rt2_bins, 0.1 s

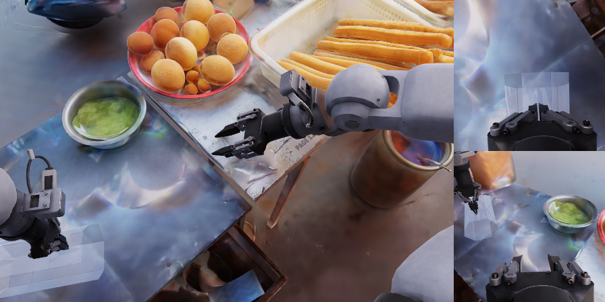R 425 -248 242, 60 50 -63, 63 -77 -1, 43. L 513 115 106, -2 -3 -100, -85 53 1, 3. Camera 135 -12 856, 37 -34 -86, -67 -74 0

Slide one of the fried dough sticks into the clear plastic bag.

0 128 122 132 129 128 129 120 129 129 128 128 128 132 255
